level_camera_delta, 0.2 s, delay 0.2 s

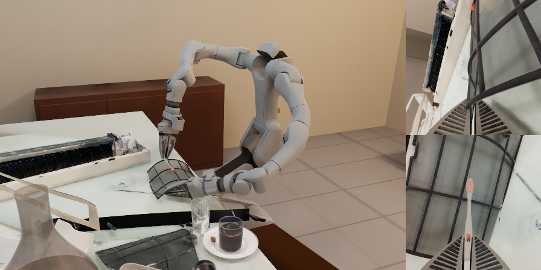R -181 712 1653, -18 97 -18, -82 -25 -52, 10. L -146 771 1412, -90 30 31, 35 93 13, 5. Camera 803, 0 34 94, 100 0 0

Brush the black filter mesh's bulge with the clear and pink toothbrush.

R504487499505466505490 L500500500500500500495
